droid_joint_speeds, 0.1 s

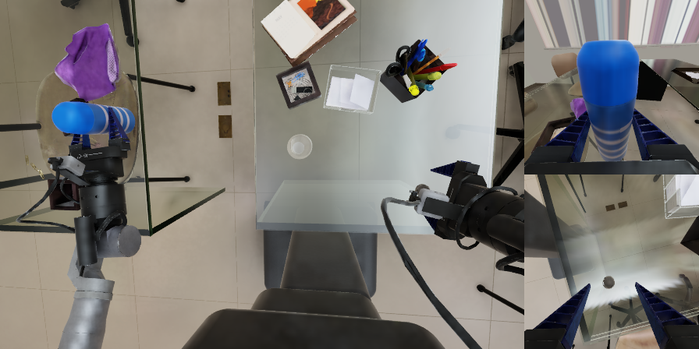R joints -57 -94 99 -138 -46 31 -91, 180 -238 61, 10 35 -93, 97 -22 2, 83. L joints 27 45 -4 -96 55 -26 99, 360 468 134, 99 10 -10, 10 -99 0, 65. Camera 306 -1 757, -13 17 -98, -3 -99 -16

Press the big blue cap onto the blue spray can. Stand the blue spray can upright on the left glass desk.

[-0.05, 0.00, 0.00, -0.12, -0.07, 0.44, 0.01, 0.19, -0.14, -0.55, 0.39, 0.24, 0.16, 0.22, 0.41, 0.77]
